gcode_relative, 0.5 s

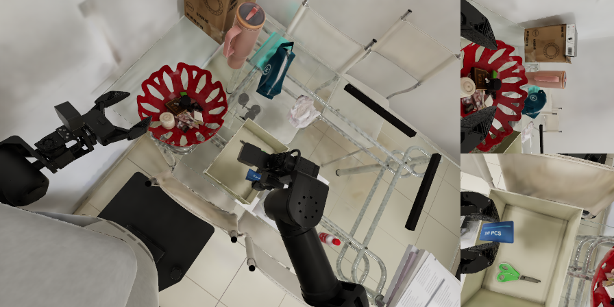R 418 -199 140, -5 8 -100, 97 24 -2, 34. L 371 223 208, 95 -15 -28, -15 -99 3, 92. Camera 241 -66 855, 26 -2 -97, 58 -80 17

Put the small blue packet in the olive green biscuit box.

T1 G91 G1 X-1.0 Y6.6 Z-101.7 A0.3 B0.2 C-0.1 S0.0
